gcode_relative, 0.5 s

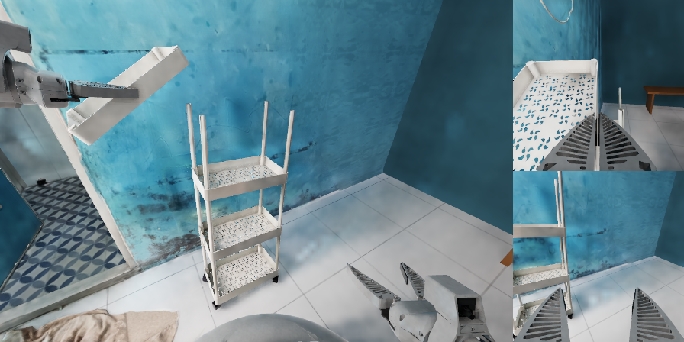R 331 -255 535, 93 1 -38, 1 -100 -1, 118. L 552 310 899, 61 -76 -22, -78 -62 -3, 3. Base. Camera 39 26 989, 86 -1 -52, -2 -100 -2

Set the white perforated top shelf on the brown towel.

T2 G91 G1 X-33.3 Y77.3 Z-127.1 A4.5 B4.6 C6.2 S0.0
